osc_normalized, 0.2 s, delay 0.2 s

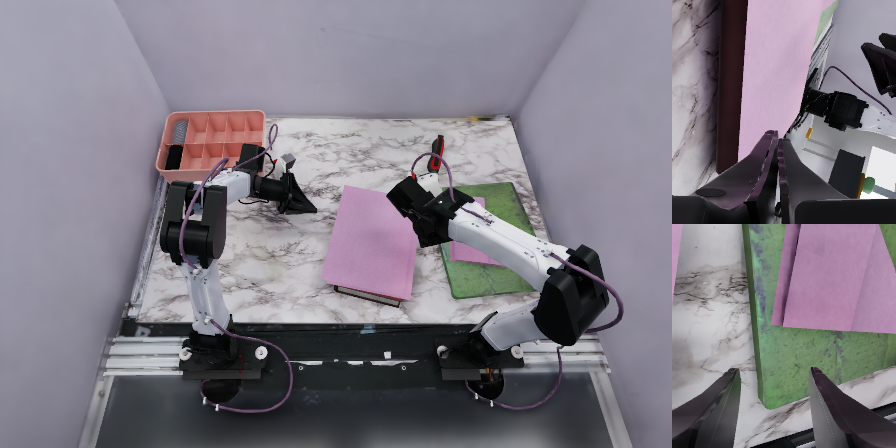R 253 -215 147, 51 -37 -78, 5 -89 45, 38. L 353 100 109, 7 -91 -40, 6 -40 92, 0. Camera -175 52 946, 49 -2 -87, -1 -100 1

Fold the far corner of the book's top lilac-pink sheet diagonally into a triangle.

[-0.065, 0.120, 0.007, 0.169, -0.121, 0.094, 0.14, 0.000, 0.000, 0.000, 0.000, 0.000, 0.000, 0.99]
